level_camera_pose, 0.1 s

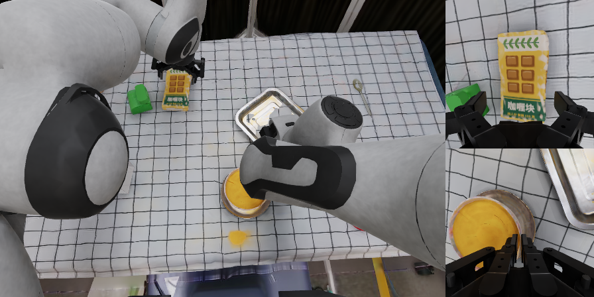R 116 704 199, -20 98 -6, 94 21 27, 5. L -136 705 511, -21 98 1, 98 21 -5, 85. Camera 779, 0 93 38, 100 0 0
R529676300480598494594521527005 L466676378479598501598521495085

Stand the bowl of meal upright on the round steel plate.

hold
